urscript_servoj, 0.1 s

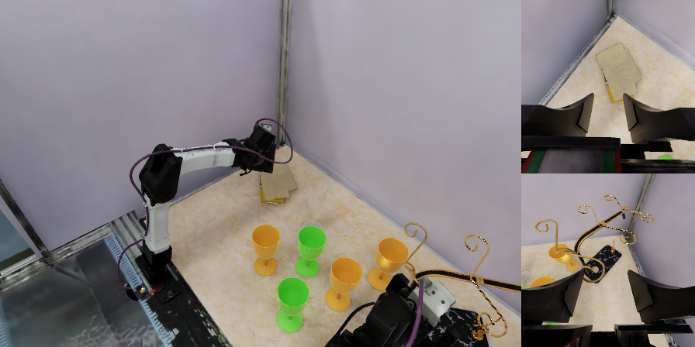R joints 3 57 58 -12 14 1, 352 -326 315, 96 -19 -20, -19 -98 3, 87. L joints 0 102 84 -24 -30 -25, 477 376 165, 63 50 -59, 61 -79 -1, 59. Camera -107 -362 1019, 45 57 -69, 78 -62 0
servoj([0.0589, 0.9968, 1.0132, -0.2171, 0.2512, 0.0179]) # right
rq_move(0) # right
servoj([-0.0073, 1.7886, 1.4637, -0.4208, -0.5278, -0.4308]) # left
rq_move(81) # left

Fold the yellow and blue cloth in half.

servoj([-0.0088, 1.7964, 1.4685, -0.4273, -0.5322, -0.4320]) # left
rq_move(79) # left
